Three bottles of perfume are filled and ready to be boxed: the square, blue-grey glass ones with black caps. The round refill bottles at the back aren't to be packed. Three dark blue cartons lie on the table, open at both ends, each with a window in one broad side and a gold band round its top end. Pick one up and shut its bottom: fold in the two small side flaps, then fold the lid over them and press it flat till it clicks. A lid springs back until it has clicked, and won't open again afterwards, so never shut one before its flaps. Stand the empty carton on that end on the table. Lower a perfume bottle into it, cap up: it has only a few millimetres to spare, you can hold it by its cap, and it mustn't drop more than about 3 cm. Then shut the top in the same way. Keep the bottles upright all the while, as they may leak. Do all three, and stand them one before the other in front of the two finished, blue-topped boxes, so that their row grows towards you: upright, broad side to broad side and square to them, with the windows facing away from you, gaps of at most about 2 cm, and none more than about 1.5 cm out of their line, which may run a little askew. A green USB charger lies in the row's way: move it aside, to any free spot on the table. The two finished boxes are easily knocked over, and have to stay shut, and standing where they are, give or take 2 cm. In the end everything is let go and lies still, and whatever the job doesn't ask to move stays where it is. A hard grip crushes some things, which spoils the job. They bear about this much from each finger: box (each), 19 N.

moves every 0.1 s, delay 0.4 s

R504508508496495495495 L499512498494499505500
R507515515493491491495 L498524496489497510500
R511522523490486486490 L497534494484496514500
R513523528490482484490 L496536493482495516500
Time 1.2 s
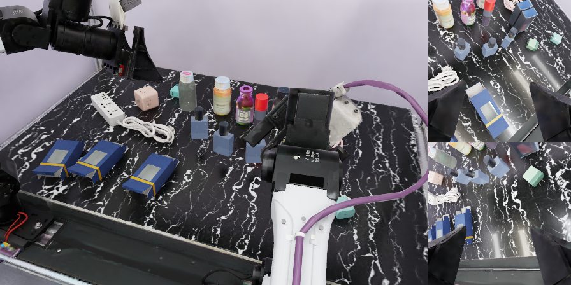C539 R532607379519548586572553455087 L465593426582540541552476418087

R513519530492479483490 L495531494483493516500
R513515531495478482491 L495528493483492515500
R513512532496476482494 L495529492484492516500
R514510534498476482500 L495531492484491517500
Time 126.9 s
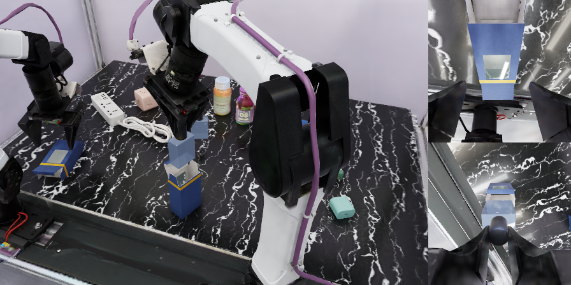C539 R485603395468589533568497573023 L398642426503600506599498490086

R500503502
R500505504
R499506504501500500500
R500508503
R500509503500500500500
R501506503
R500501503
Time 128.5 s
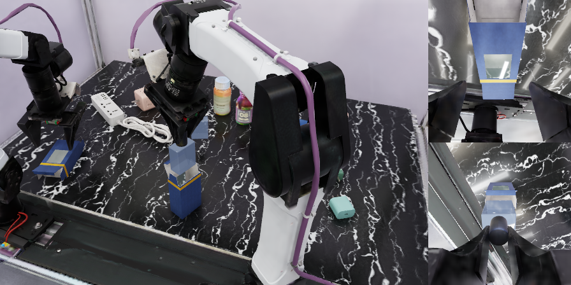C539 R485607395469590532568497573023 L398642426503600506599498490086

hold
hold
hold
hold
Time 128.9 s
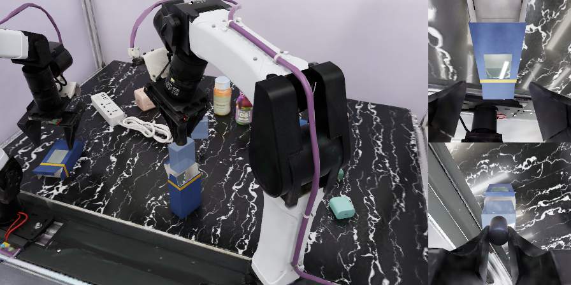C539 R485607395469589533568497573023 L398642426503600506599498490086

hold
hold
hold
R499505501501500500500
R498510503502500501500
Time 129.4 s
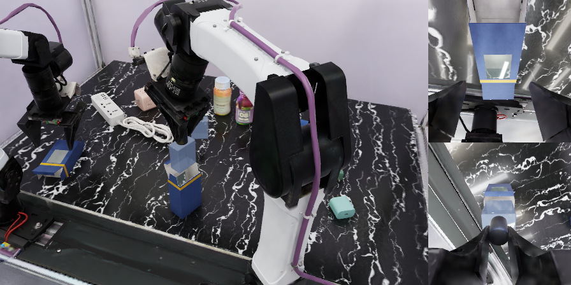C539 R485607395469589533568497573023 L398642426503600506599498490086

R498515503
R498517502501500500500
R498512503
R498509503
R498508503
R498509502
R499510502
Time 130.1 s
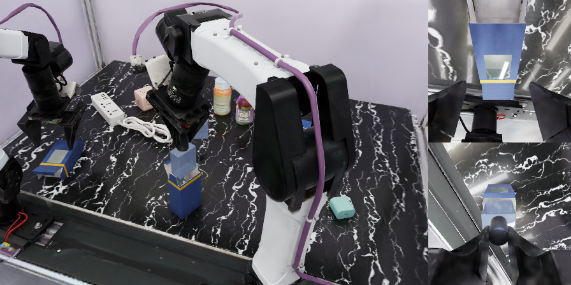C539 R486612395469589533568497573023 L398642427503600506599498490086

R499507502
R499507501500500500500
R500507500
R500507499
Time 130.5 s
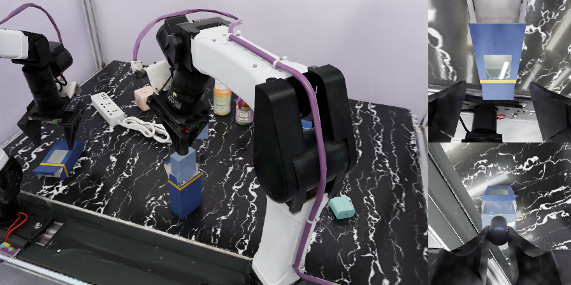C539 R486614395469589533568497573023 L398642427503600506599498490086

R500505499
R499502500
hold
hold
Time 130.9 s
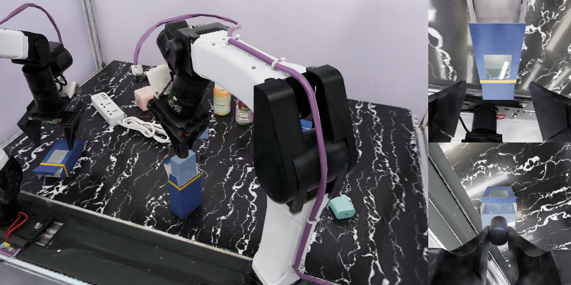C539 R486616395469589533568497573023 L398642427503600506599498490086

hold
hold
hold
hold
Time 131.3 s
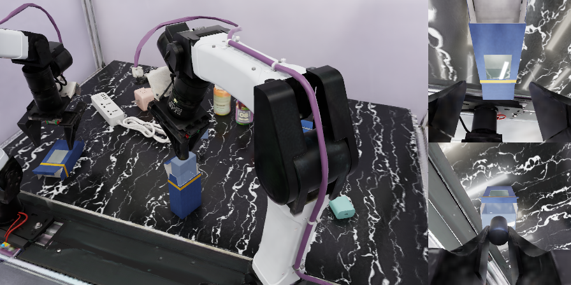C539 R486616395469589533568496573023 L398642427503600506599498490086

hold
R498509503501500501500
R496518507502500502500
R496527506
R496529506
R496528506503500502500
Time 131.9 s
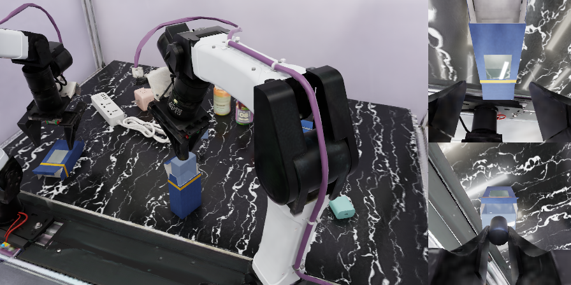C539 R485617395469589534568496573023 L398642427503600506599498490086

R496527506503500502500
R496525506502500501500
R497523505
R498521504
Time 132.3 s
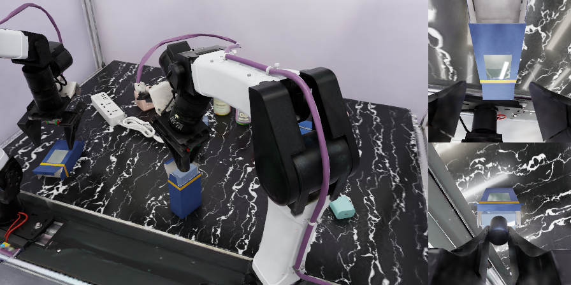C539 R486627395469589533568497573023 L398642427503600506599498490086

R499522501499501500500
R499515501
R498508503
R498506503
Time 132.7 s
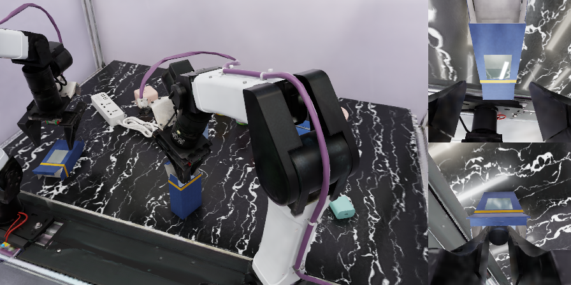C539 R486635395469589534568496573023 L398642427503600506599498490086

R499506501
R500506500498500499514
R500504500499500499509
R500502500499500500506
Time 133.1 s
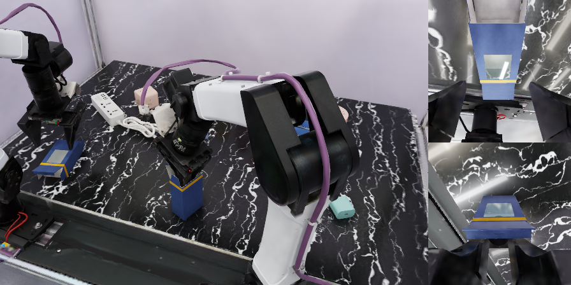C539 R486637395468588534568496573023 L398642427503600506599498490086

hold
hold
hold
hold
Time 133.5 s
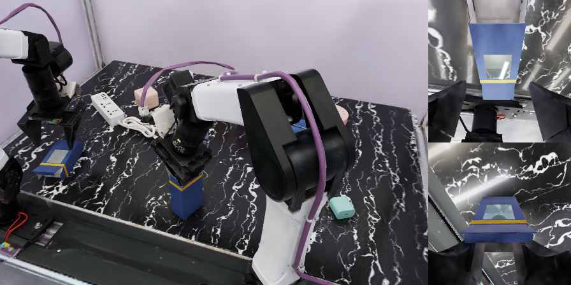C539 R486638395469589534568496573032 L398642427503600506599498490086

R504489492497500498500
R508477486494500496500
R504462493496500497500
R499448505500500498500
R498459506
R501476501
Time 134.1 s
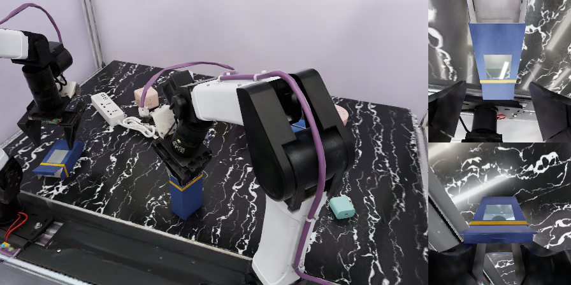C539 R486639395469590532568497573032 L398642427503600506599498490086

R505495494497500497500
R506499493497500497500
R504497497
R503496498
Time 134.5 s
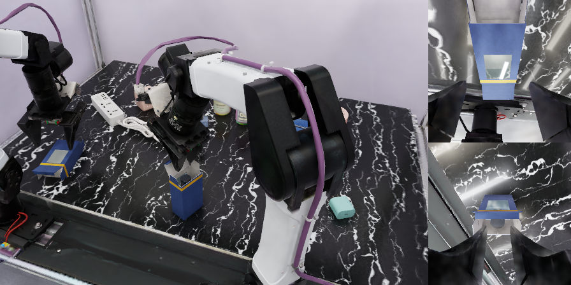C539 R485625397469589534568496573032 L398642427503600506599498490086

R502496499
R501495501
R499495502
R499495503
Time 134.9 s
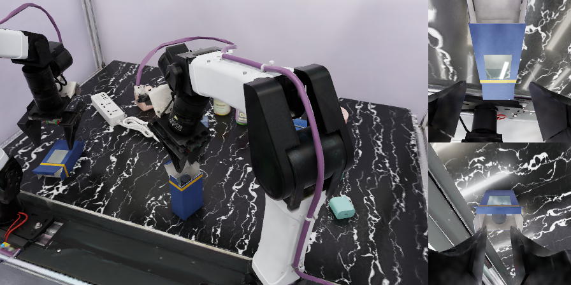C539 R486626395471591531568497573032 L398642427503600506599498490086

R499497502
hold
hold
hold
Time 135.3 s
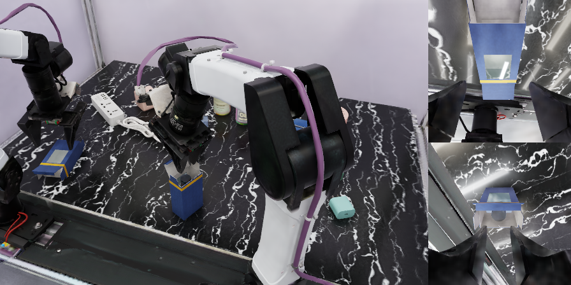C539 R486626395471591531568497573032 L398642427503600506599498490086

R499499500500500500540
R500499500500500500540
R500499500500500500540
R500500500500500500517
R500501500500500500512
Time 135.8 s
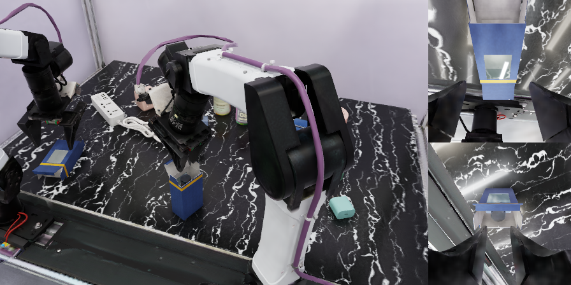C539 R486625395471591531568497573042 L398642427503600506599498490086

hold
hold
hold
hold
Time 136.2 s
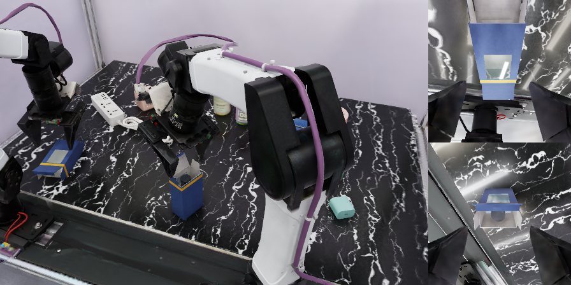C539 R486625395471591531568497573086 L398642427503600506599498490086

R499504501
R497507503501501501500
R497511502
R498515501500501500500
R499516499499500500495
R499514498498500499495
R499512499499500500490
R499511499499500500490
